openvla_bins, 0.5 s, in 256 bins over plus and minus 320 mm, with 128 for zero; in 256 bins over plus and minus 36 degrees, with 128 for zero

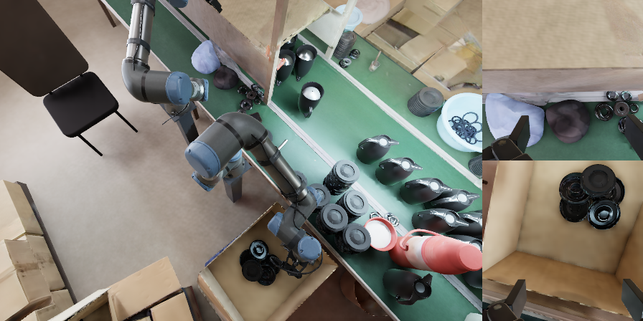R 239 415 1084, 4 41 91, -83 -50 26, 88. L -126 -743 1177, 38 4 92, 64 71 -29, 87. Camera 1361, 0 -35 -94

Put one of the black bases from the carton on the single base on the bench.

81 155 141 140 154 207 255 128 128 128 128 128 128 255
